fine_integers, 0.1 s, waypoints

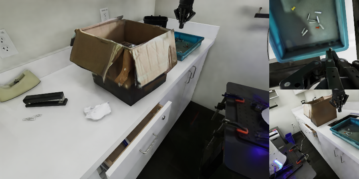R 545 -274 196, 1 0 -100, -90 43 -1, 5. Camera 398 623 439, 35 -68 -64, -89 -45 -1
54535,-27415,19576,-16755,26492,-29,499

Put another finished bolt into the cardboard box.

57596,-15769,27576,-16718,26633,67,38
